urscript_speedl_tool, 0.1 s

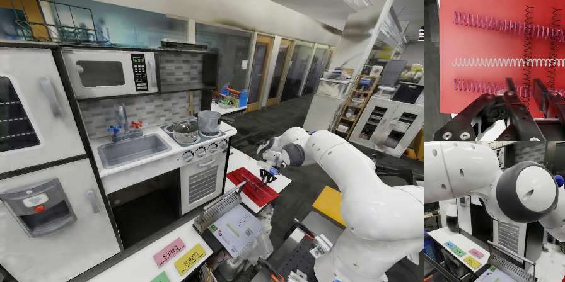R 444 857 952, -16 98 -13, -60 1 80, 27. Camera 907, 3 48 88, 100 -6 0

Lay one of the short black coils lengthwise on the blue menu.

speedl(in_tool([0.005, 0.000, -0.001, 0.00, 0.00, 0.00]), a=5)
rq_move(176)
